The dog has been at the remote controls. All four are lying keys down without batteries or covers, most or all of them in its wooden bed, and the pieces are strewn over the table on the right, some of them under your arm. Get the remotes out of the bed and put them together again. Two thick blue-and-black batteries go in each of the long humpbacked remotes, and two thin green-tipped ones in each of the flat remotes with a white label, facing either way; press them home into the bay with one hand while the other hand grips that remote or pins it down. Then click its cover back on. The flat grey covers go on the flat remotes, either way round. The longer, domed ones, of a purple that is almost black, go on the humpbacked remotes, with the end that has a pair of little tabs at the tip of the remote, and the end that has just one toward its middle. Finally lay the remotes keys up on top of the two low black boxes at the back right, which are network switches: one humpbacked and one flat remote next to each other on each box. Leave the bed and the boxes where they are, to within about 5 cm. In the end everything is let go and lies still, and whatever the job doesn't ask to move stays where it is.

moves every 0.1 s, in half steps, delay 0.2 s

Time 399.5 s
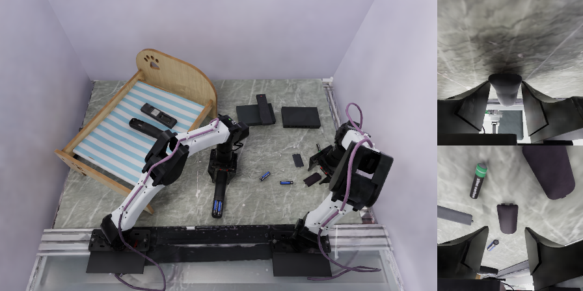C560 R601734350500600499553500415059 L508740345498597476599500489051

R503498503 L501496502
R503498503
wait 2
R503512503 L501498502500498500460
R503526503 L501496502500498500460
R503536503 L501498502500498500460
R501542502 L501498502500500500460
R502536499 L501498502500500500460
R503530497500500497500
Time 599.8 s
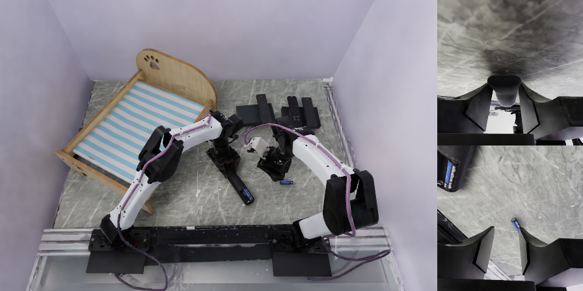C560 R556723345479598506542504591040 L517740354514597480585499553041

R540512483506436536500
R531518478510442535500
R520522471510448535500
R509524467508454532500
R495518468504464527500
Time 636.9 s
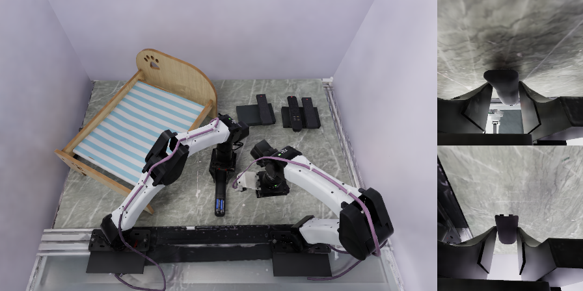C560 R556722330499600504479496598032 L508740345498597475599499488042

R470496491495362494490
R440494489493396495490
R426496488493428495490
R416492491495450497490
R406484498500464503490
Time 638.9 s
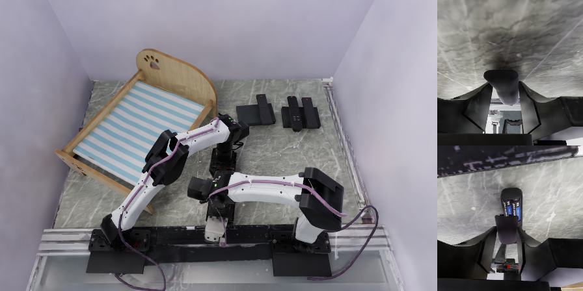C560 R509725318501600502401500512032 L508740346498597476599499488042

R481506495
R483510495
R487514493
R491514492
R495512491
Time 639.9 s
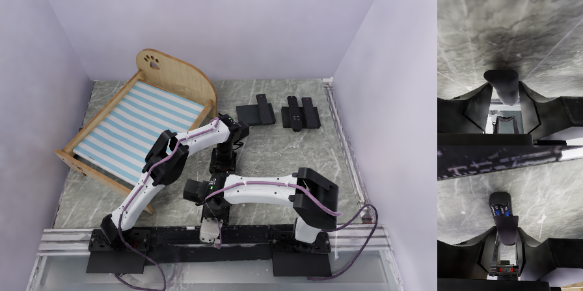C560 R505726318497600503401497512032 L508740346498597476599499488042

R502506490
R502502493
R501500494
hold
hold
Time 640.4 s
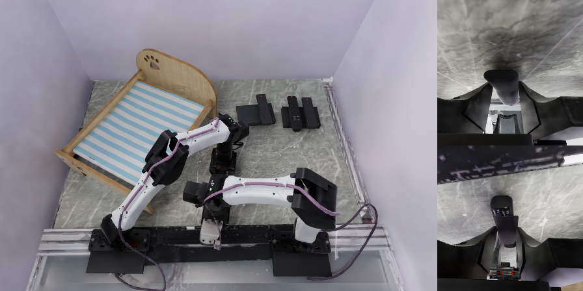C560 R505727317499600502401498512032 L508740346498597476599499488042

hold
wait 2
R505504503
R509508505
R513512507
R512514511
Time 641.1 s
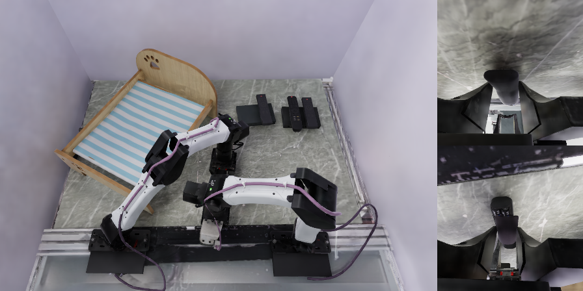C560 R505728316499600501401498512032 L508740346498597476599499488042

R507512515
R501510514502498506490
R497504515502498506490
R496500514503498507490
R494496518505498506490
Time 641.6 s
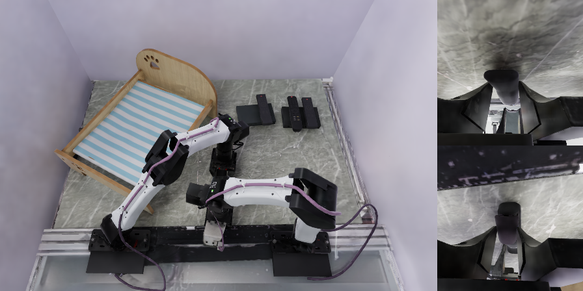C560 R508731316501600500401501512032 L508740346498597476599499488042

R494494518505498506490
R493492521508498507490
R493492521508498507490
R493492521507500505490
R494492518507500505490
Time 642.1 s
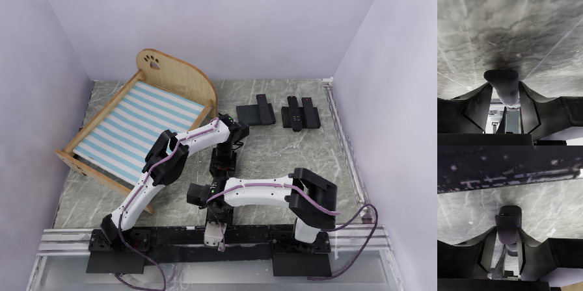C560 R509732315501600498401501511032 L508740346498597476599499488042

R494490515507500505490 L497500497
R494490512508500504490 L496500495
R496490511507500502490 L495500494
R498492510507500502490 L495500494
R499498506 L495500494
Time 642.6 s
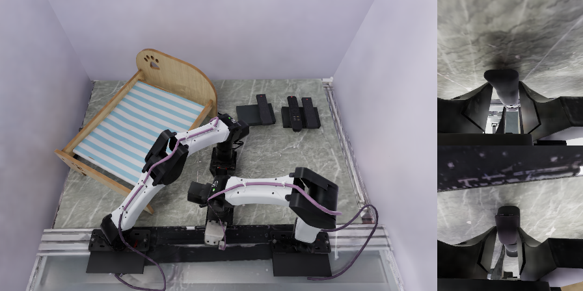C560 R508731316499600498401499511032 L509740347499597477599498489042

R499506496 L495500494
R500508484493498498490 L495500494
R502508483492498496490 L496500495
R502508483492500496490 L496502495
R503508487492500496490 L497500497
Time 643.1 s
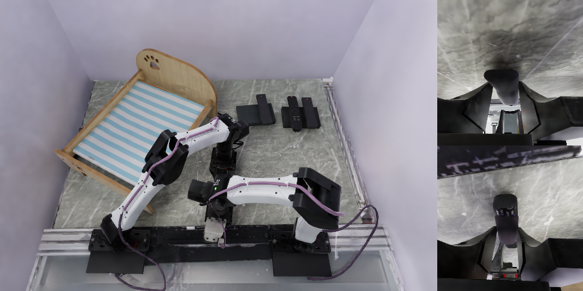C560 R507730320497600505401497511032 L508740347498597477599499489042

R503506487492500496490
R504506489495500497490
R502502493
hold
hold
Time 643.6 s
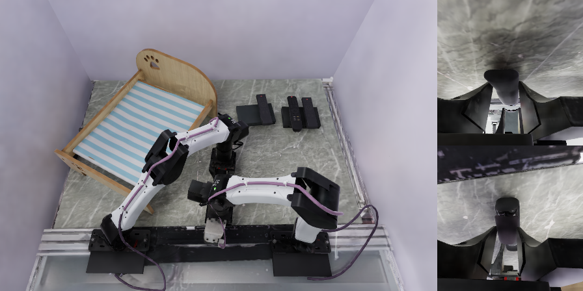C560 R508731318498600502401498511032 L508740346498597476599499489042

R500504497
R502508496
R503510497
R502512499
R503514500
R504516499
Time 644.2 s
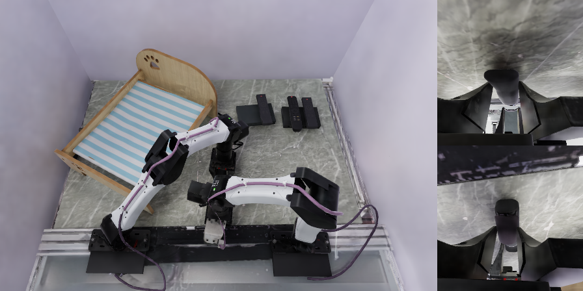C560 R507731318498600502401498511032 L508740346498597476599499489042

R506514498
R506514498
R509516495497502497490
R512520493496502495490
R515522490495502494490
R518526488492502493490
R522528485491502492490
R525532483490502490490
R531538478487502487490
R534542472486502486490
R537546470483502485490
R537546470483502485490
R542548466481502482490
R545552464479502481490
R548556461478504479490
R551558459477504478490
R551558459477504478490
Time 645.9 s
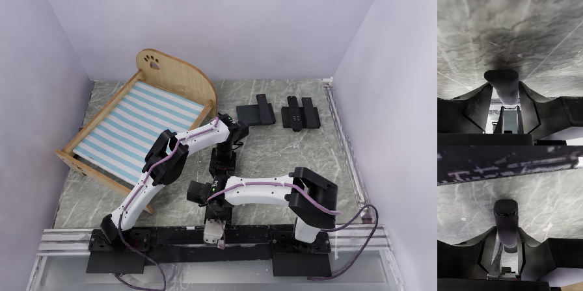C560 R507732318498600502401498510032 L508740346498597476599499488042

R551558459477506478490
R551556459478508479490
R551552459477508480490
R551552459477508480490
R551554459477506480490
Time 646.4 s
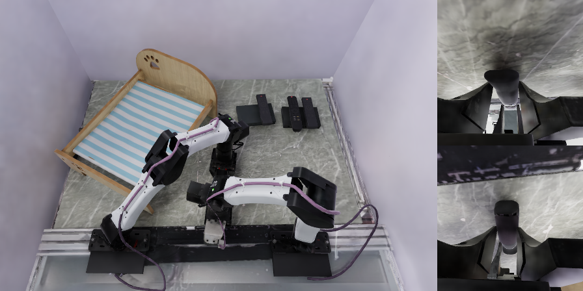C560 R507732318499600501400499509032 L508740346498597476599499488042

R551554459477506480490
R551552459477506480490
R551552459477506480490
R551554459477506480490
R551552459477506480490
R551552459477506480490
R551554459477506480490
R500500500500500500490
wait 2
R502504499
R502504499
R508510494496502498490
R512518490495504497490
R520524487492506493490
R526530482489506493490
R532538476487506490490
R536544474484508487490
R540548470482508484490
R540548470482506484490
R543550468479506484490
R545554464478506482490
R550558460477506480490
R553562457474506477490
R555564456474506477490
R553562457474506477490
R552560456474506480490
R553560457474506480490
R553560457474506480490
R553562455474506477490
R553562455474506477490
R552560456472506479490
R553558457474506480490
R552558456474506480490
R550560454474506480490
R553562455474506477490
R552562456474506477490
R552560456474506480490
R553558457474506480490
R552558456474506480490
R552560456474506477490
R500500500500500500490
R500500500
R502504499
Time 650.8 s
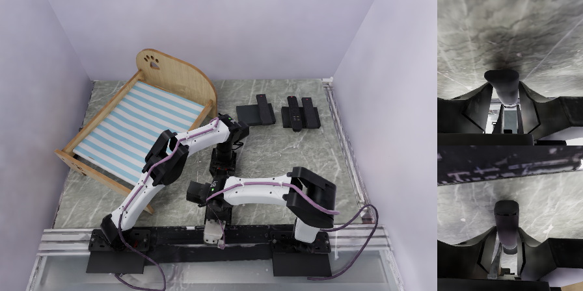C560 R507732318499600501400499509032 L508740346498597476599499488042

R503506500
R503506500
R503500500
R503492500
R503492500
R503494500
R503494503500496500490
R502496506500492503490
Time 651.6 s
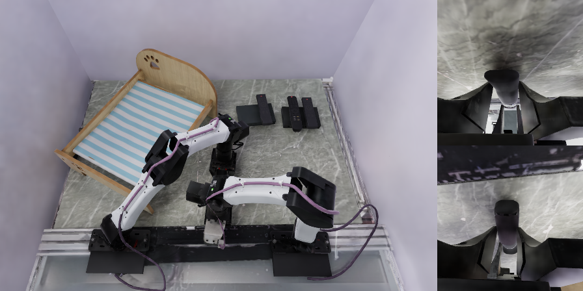C560 R507732318500600501400500509032 L508740346498597476599499488042

R502496506500492503490
R503496503500494503490
R501496502
R501496502
R501496502
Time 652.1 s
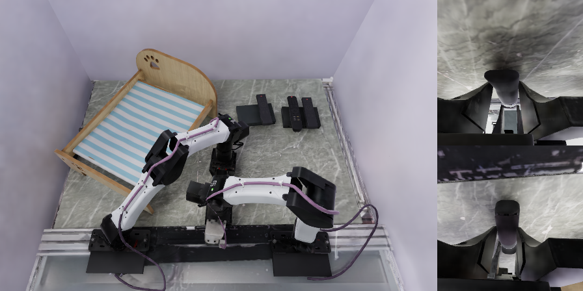C560 R507732318500600501400500506032 L508740346498597476599499488042

hold
hold
hold
hold
hold
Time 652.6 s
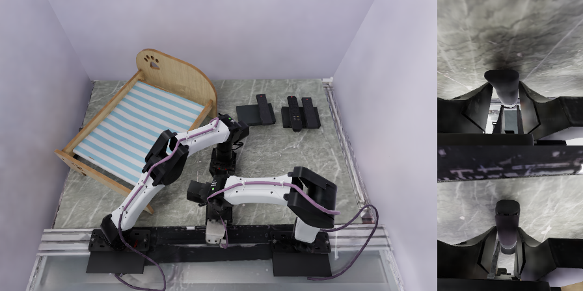C560 R507732318499600500400499504032 L508740346498597476599499488042

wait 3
R499498506
R498498507504502499490
R498498507
R498498507
R498498507
R498498507
R498500507
R498504507
R498504507
R497504505
R497504505
R497504505
R497504505
R497504505
R498504504
R497504505
R497504505
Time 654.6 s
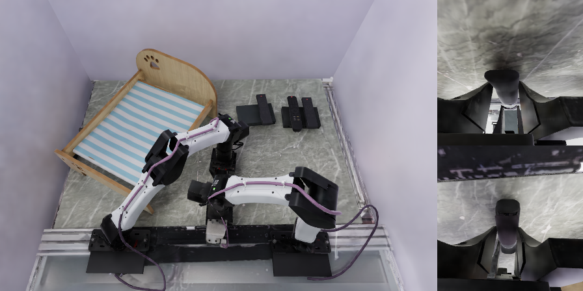C560 R507732318498600501400498505032 L508740346498597476599499488042

R499504506
R499502506
R498502504
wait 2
R503506500499500498490
R506510498497500497490
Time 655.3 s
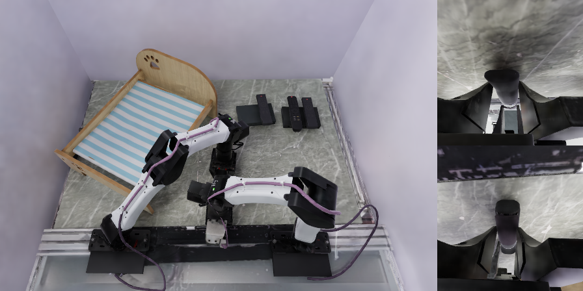C560 R507732318499600501400499505032 L508740346498597476599499488042

R509514495495500497490
R512518493493500495490
R512522490492500493490
R516526487491500492490
R522532482488500489490
R526536479486502488490
R530538476483502485490
R530538476483502485490
R533542474483502485490
R536546471482502484490
R539550469481502482490
R544552465478502482490
R542552466478502482490
R542552466478502482490
R542552466478502482490
R542550466478502482490
R542550466479502484490
R542550466479502484490
R542550466479502484490
R542552466478502482490
R542552466478502482490
R542552466478502482490
R542550466478502482490
R542550466479502484490
R542550466479502484490
R500500500500500500490
R500500500
hold
R503504497
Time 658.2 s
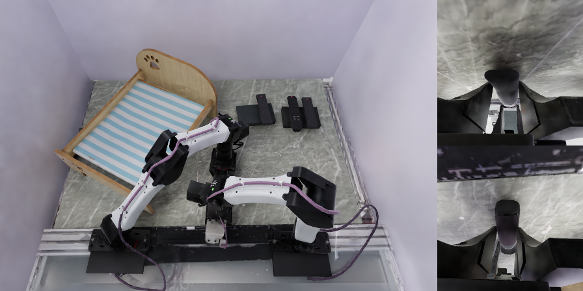C560 R507732318500600501400499505032 L508740346498597476599499488042

R503504497
R503504497
R503504497
R503504497
R503504497
R503504497
R502504499497500500514
R500504497497500500514
R503504497497500500514
R501502492
R498496488494500502500
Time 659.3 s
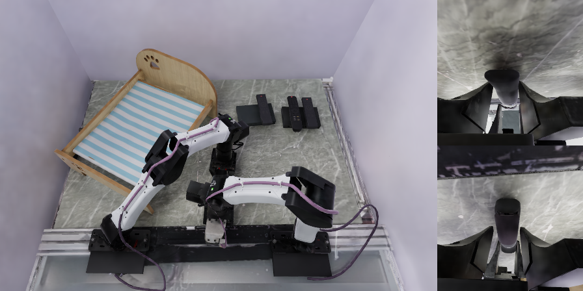C560 R507733319500600503400500505044 L508740346498597476599499488042

R498496488494498502500
R498496488494498502500
R500468490
R501440492
R500440510
R497446525
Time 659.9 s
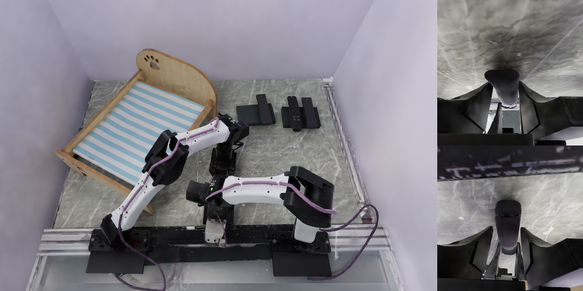C560 R507733319501600502400501505045 L508740346498597476599500488041

R504468533498498504500
R508482529
R503484523498494501500
R497484515498494501500
R495484509500494503500
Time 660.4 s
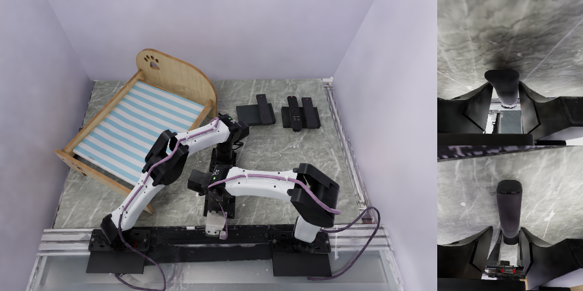C560 R508727323500600501400500508045 L508740346498597476599500488041

R494486505
R494488502
R496488501
R496488501500496500460
R496488501500498500460
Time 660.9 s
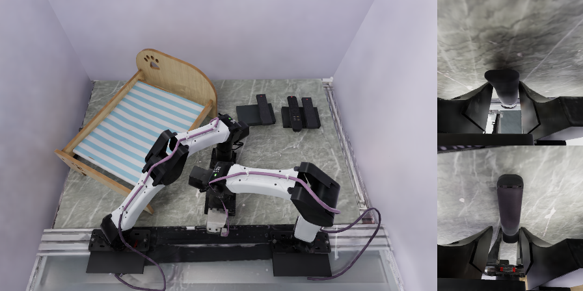C560 R508727325499600501400499506045 L508740346498597476599500488041

R496490501501498502467
R500494500
hold
hold
hold
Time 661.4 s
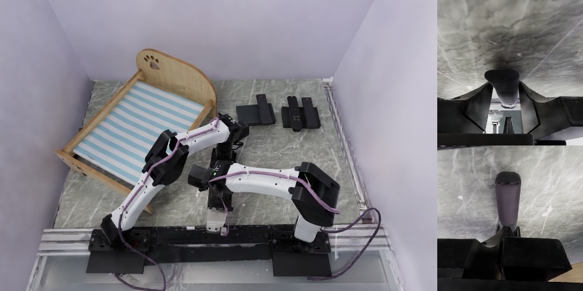C560 R507726325499600501400499505000 L508740346498597476599500488041

R502506499
R502512499
R502520499
R502524499
R502524499
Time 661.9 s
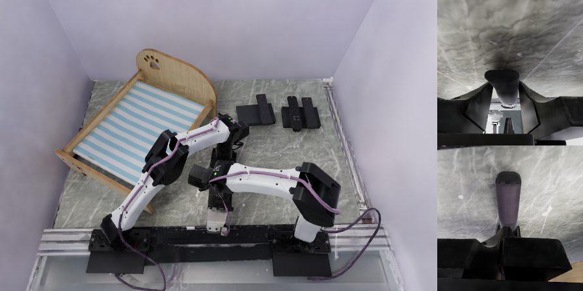C560 R507725325498600501400498505000 L508740346498597476599500488041

R503522500
R503520500
R504520499
R503520497
R503520497
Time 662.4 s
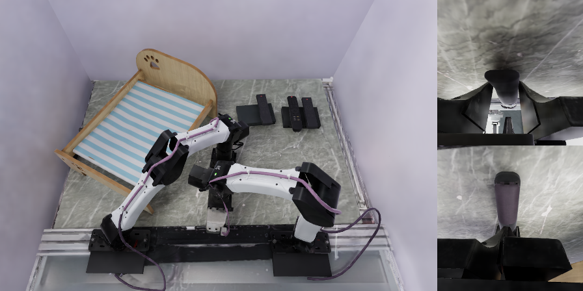C560 R507726325498600501400498505000 L508740346498597476599500488041

R504516499
R501512502
R500508500
R500506500
R502506499
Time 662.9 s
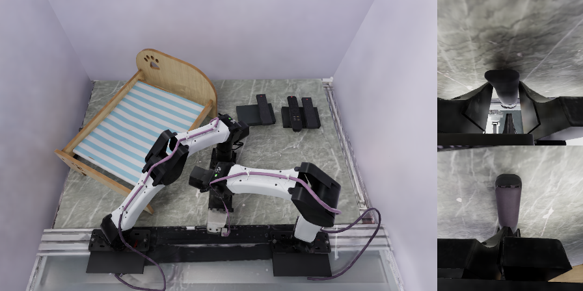C560 R507727325498600501400498505000 L508740346498597476599500488041

R503506500
R503504500
hold
hold
hold
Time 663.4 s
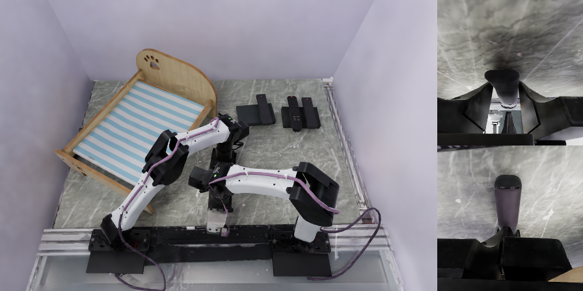C560 R507728325498600501400498505000 L508740346498597476599499488041

R502504499
R503506500
R503512500
R498514501
R498514501
R497514503
R503516497497500497500
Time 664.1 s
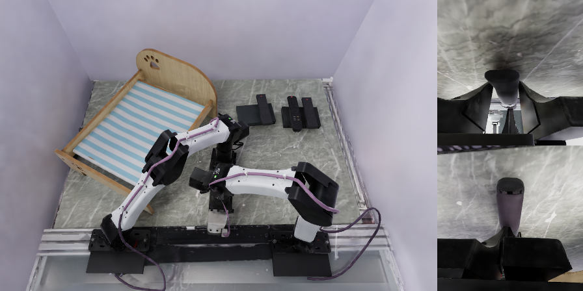C560 R508730325499600501400499505000 L508740346498597476599499488041

R507522492496500495500
R511524488494500492500
R512524490494500492500
R516528487492502491500
R519532485490502490500
R521536481488502489500
R523538481488502489500
R522538480488500489500
R522538480488502489500
R522538480488500489500
R522538480488500489500
R522538480488502489500
R522538480488500489500
R522538480488500489500
R522538480488502489500
R522538480488502489500
R522538480488502489500
R522538480488502489500
R522538480488502489500
R523538481488502489500
R500500500500500500500
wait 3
R509514492495500497500
R516524485491502492500
R522534480488502489500
R526540474487502487500
R531544472483502485500
R531544472483502485500
R533548471482502484500
R536554466481502482500
R540558463479502481500
R543562461478502479500
R546566458477502478500
R546564458477502478500
R544562459477502478500
R544560459478502479500
R544560459477502480500
R544558459477502480500
R544560459478502479500
R543560458478502479500
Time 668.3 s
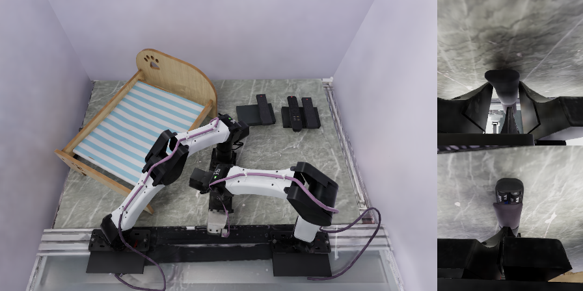C560 R508730325498600501400498505000 L508740346498597476599499488041

R543560458478502479500
R544560459478502479500
R545558461478502479500
R545558461478504479500
R545558461478504479500
R544560459478502479500
R500500500500500500500
hold
R502506499
R503508497
R503508497
R503504497
R502500496
R502496496
R503492497
R503488497
R503484497
R502476496
R502466496
R500466497
R497470500
R493474501
R493476501
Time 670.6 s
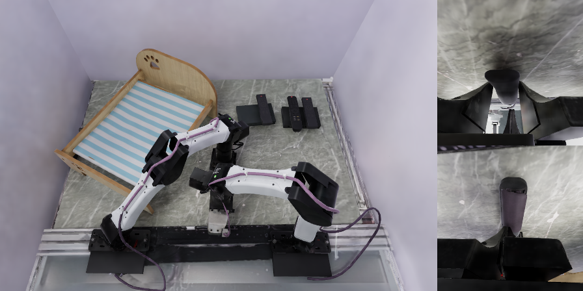C560 R509729325501600501400501505000 L508740346498597476599499488041

R490478490
R486480483
R487482477
R486484473
R487486474
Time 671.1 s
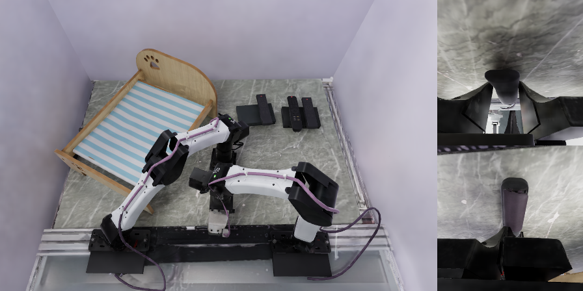C560 R509729324502600500400502504000 L508740346498597476599499488041

R491486479
R493492485499504506500
R494498489499504506500
R495498491
R497498493
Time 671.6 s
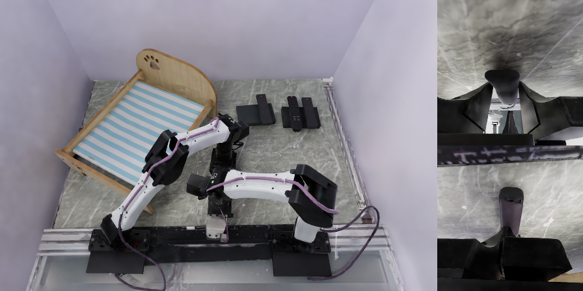C560 R508729321502600500400502504000 L508740346498597476599499488041

R497498493
R497498493
R497498493
R498498491
R497496493
R496494495
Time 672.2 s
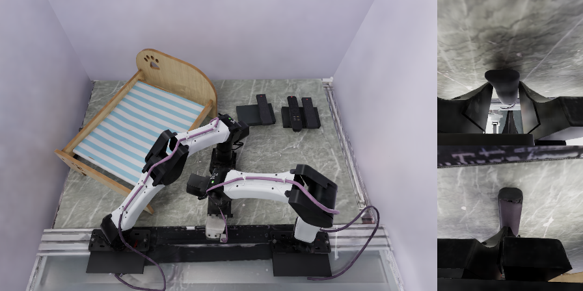C560 R508729321501600500400501505000 L508740346498597476599499488041

R496494498
hold
hold
hold
hold
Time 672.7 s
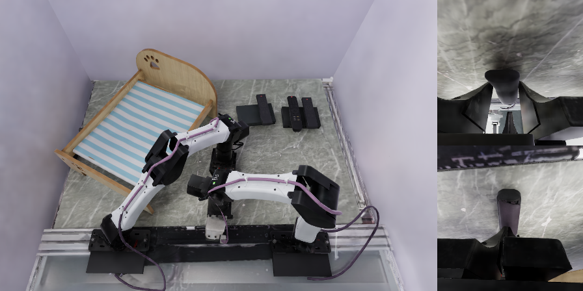C560 R507728320499600500400499505000 L508740346498597476599499488041

R499500496502500499514
R498500491502500499511
R499500493502500499510
hold
R503504503
R503508503
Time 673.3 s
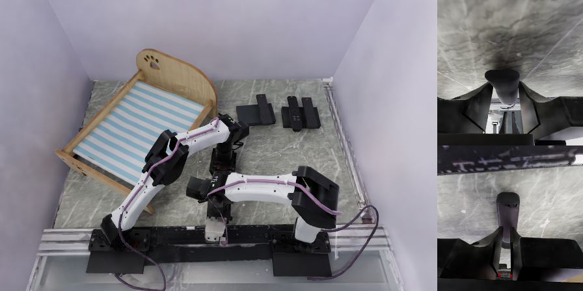C560 R507728319499600500400499505012 L508740346498597476599499488041

R503512503
R501514504
R498514504
R498514504
R501514504
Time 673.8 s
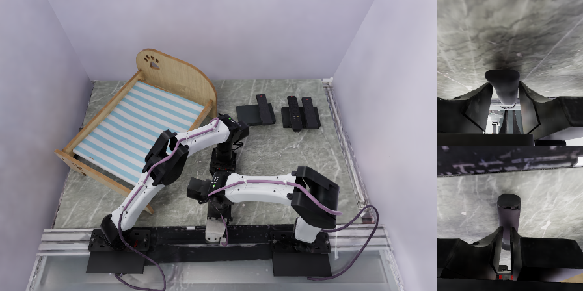C560 R507729319499600500400499505012 L508740346498597476599499488041

R503514503
R503514503
R504514502
R504514502
R504514502
R505514503
R504514502
R504514502
R504512502
R504512502
R504512502
R504512502
R504512502
R504512502
R511524494497500493500
R516534487491500489500
R525548483489500486500
R529558479485500484500
R534566475482500481500
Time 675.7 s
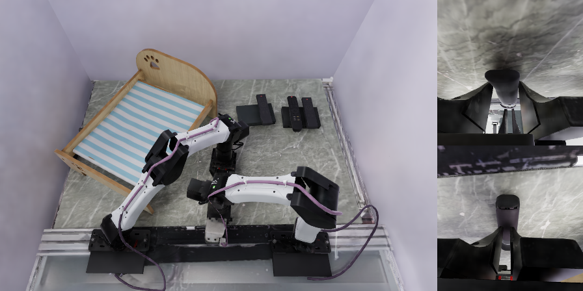C560 R507730319498600501400498505012 L508740346498597476599499488041

R534564475482500481500
R539570471481500479500
R540570470480500478500
R543574468478500476500
R546578465476500476500
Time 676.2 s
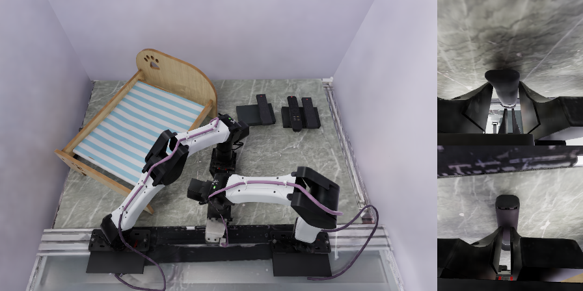C560 R507730319497600501400497505012 L508740346498597476599499488041

R548582464474500474500
R551586461474500474500
R548586461474500474500
R548584461474500474500
R548584461474500474500
R548582461474500474500
R500500500500500500500
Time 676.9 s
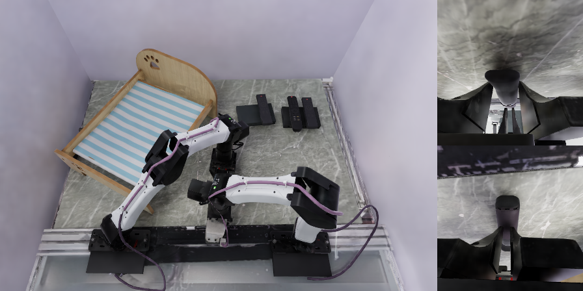C560 R507731319497600502400497505012 L508740346498597476599499488041

R500500500
hold
hold
R502474499 L502500499500502500519
R502444499 L500500500500502500519
R498434501 L500500500500502500519
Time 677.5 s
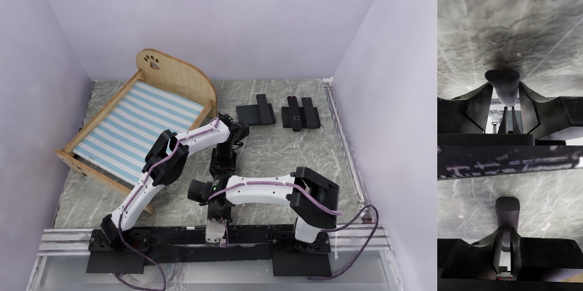C560 R507731319497600502400497506012 L508740346498597476599499488041

R505432503495514507540
R509440505494530515540
R521450507489542519540
R526458507488550520527
R532468505485554520522 L499494496
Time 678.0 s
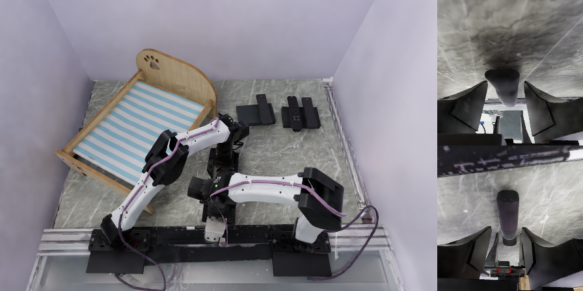C560 R507726318496600501400496509050 L508740346498597476599499488060

R530474502484554521511 L498486491
R524474501483554524500 L496488467
R518472503484554525500 L495490445
R515470503483554527500 L497494436
R513470503481554528500 L505496442
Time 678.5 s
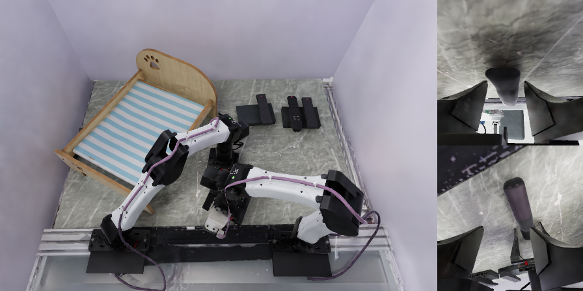C560 R513722320486599497409488539076 L508739346497597476599499488060

R511470504481552528500 L513502469505494493500
R511470504481552528500 L512510486503492495500
R510470502480552529500 L510510497502492496460
R508472504480552529500 L509506498502492496460
R508470504478550530500 L506504498500494497460
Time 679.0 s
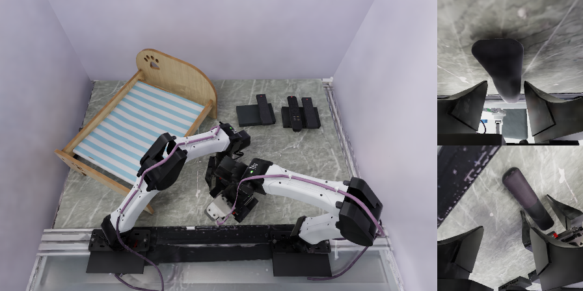C560 R519718321471596496430482569076 L507739336496597476599501485054

R505470503478550530500 L503504497502494499460
R504468505477548532500 L505504496502494499460
R504468505477548532500 L503504497502494499460
R504466505477546532500 L503504497502494499490
R504466505477546532500 L504504499
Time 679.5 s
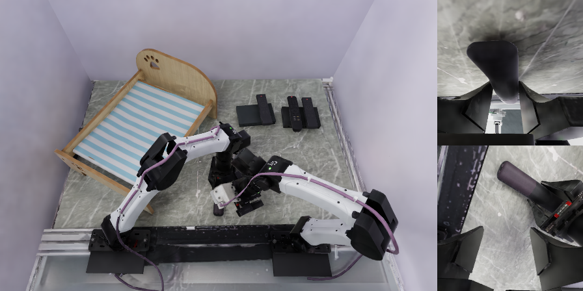C560 R523716321459591496455483588076 L507739336496597476599500485041

R501466504476544534500 L505478506503488485490
R499466506476544534500 L504450512504480473490
R498466507475542536500 L505430519506472459490
R496462508475542536500 L510412528507468451490
R498462510473540537500 L516408536506466447490
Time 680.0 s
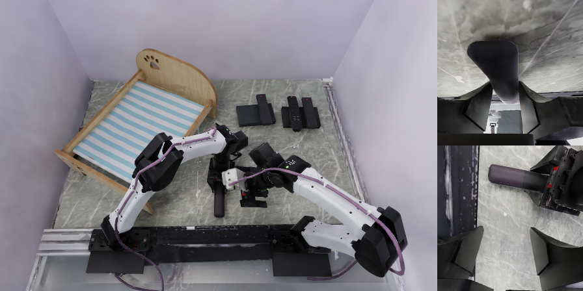C560 R528712323444583500489493599076 L507738335503597477600495491041

R499462508475540536500 L518416535505468445490
R498460510473538537500 L521426529502472445490
R495460509473536540500 L518432526502476445490
R494458512473534540500 L520428528502478442490
R493458513474534541500 L524422532504478438490
